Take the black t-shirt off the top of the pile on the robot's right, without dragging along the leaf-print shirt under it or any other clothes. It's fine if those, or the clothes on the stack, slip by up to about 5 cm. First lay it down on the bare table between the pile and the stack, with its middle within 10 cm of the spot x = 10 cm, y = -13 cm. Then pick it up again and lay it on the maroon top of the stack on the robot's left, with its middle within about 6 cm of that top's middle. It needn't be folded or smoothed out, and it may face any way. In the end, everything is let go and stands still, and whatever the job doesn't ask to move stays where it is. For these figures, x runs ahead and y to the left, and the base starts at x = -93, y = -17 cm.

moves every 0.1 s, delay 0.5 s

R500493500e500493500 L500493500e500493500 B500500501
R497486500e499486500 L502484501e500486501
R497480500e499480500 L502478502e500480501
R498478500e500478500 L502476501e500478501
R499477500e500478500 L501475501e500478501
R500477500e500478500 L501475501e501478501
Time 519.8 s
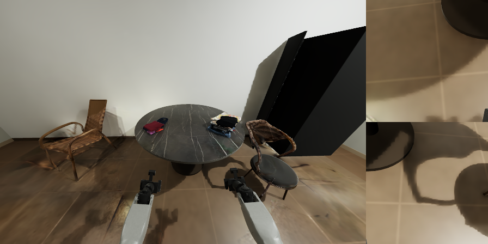C529 R586686368506561579599486503089e580657217 L441690365491563577599513501089e451657214 E500529

R499477500e500477500 L501475501e501477501
R499477500e500477500 L501476501e500477501
R499477500e500477500 L501476501e500477501
R499477500e500477500 L501475501e500477501
R500477500e500478500 L501475502e500478501
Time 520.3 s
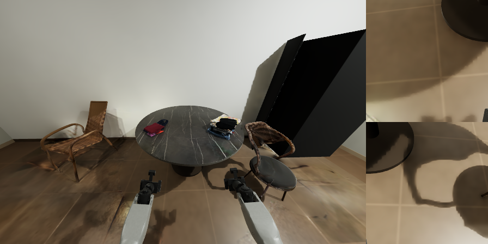C529 R586686368506561579599486503089e580658217 L441690365491563577599513501089e451658214 E500529

R499477500e500478500 L501475502e500478501
R499478500e499478500 L502475501e500478501
R500477500e500477500 L502475501e501477500
R499477500e500477500 L501475501e500477501
R499477500e500477500 L502475501e500477501
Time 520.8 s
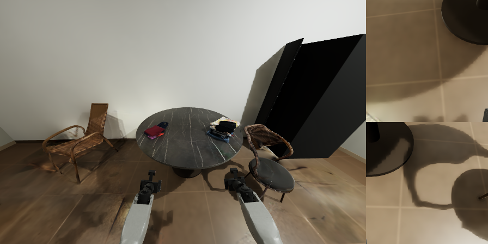C529 R586686368506561579599486503089e580658217 L441690365491563577599513501089e451658214 E500529

R499478500e500477500 L501475501e500477501
R500477500e500477500 L502476501e501477501
R500477500e500478500 L501476501e500478501
R499477500e500478500 L501475501e500478501
R499478500e500477500 L501475501e500477501
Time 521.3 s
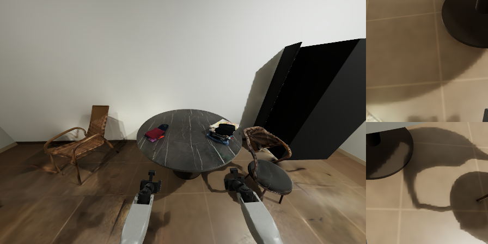C529 R586686368506561579599486503089e580658217 L441690365491563577599513501089e451658214 E500529

R500477500e500477500 L502476501e501477501
R500477500e500477500 L501476501e500477501
R499477500e499478500 L501475501e500478501
R499478500e499478500 L501475501e500478501
R499478500e500477500 L501476501e500477501
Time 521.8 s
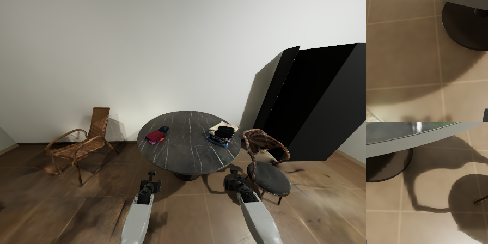C529 R586686368506561579599486503089e580658217 L441690365491563577599513501089e451658214 E500529

R499478500e500477500 L501476501e500477501
R500477500e500477500 L501475501e500477501
R500477500e500478500 L502475501e500478501
R499477500e500478500 L502475501e500478501
R499478499e500477500 L501476501e500477501
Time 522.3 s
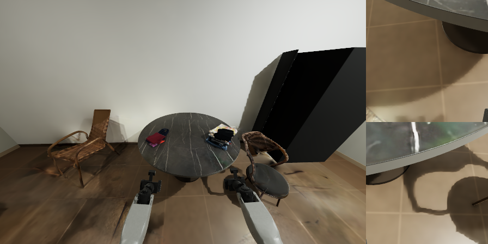C529 R586686368506561579599486503089e580658217 L441690365491563577599513501089e451658214 E500529

R500478499e500477500 L501476501e500477501
R500477500e500477500 L501476501e500477501
R499477500e500477500 L500476501e500478501
R499477500e500478500 L501476501e500478501
R500480500e500480500 L501478501e500480500
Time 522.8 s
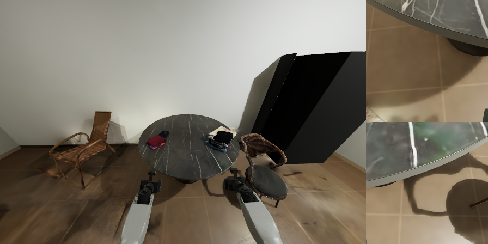C529 R586686368506561579599486503089e580658217 L441690365491563577599513501089e451658214 E500529

R500486500e500486500 L501486501e500486500
R499493500e500493500 L500492500e500493500
R499497500e500497500 L500496500e500497500
Re499498500 L501497500e500498500
Re499498500 L501497501e500498500
